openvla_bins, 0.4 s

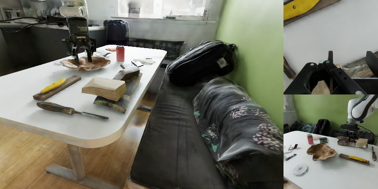R -258 -146 615, -2 91 41, 60 -32 73, 60. Camera 302, 6 -88 -47

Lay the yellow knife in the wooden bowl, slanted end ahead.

98 131 117 123 179 155 172
